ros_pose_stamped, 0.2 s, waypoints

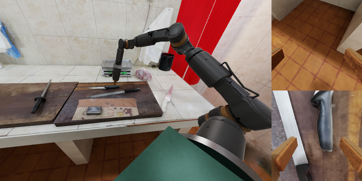R 637 -322 106, 12 17 -98, 83 -56 0, 53. L 536 426 -298, 73 1 -68, -1 -100 -3, 72. Base. Head -40 37. Camera 87 -36 477, 59 -55 -59, -64 -76 7
right_pose: {position: {x: 0.6369, y: -0.3223, z: 0.1062}, orientation: {x: -0.879, y: -0.466, z: -0.093, w: 0.047}}
right_gripper: {position: 0.0532}
left_pose: {position: {x: 0.5362, y: 0.4260, z: -0.2977}, orientation: {x: -0.918, y: 0.010, z: -0.397, w: 0.012}}
left_gripper: {position: 0.0720}
base: {forward: 0.0000, left: 0.0000, turn_left: 0.000}
head: {pan: -0.704, tilt: 0.649}

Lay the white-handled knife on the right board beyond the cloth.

right_pose: {position: {x: 0.6035, y: -0.3465, z: 0.1062}, orientation: {x: -0.918, y: -0.382, z: -0.098, w: 0.037}}
right_gripper: {position: 0.0596}
left_pose: {position: {x: 0.5368, y: 0.4253, z: -0.2975}, orientation: {x: -0.917, y: 0.011, z: -0.398, w: 0.012}}
head: {pan: -0.702, tilt: 0.649}
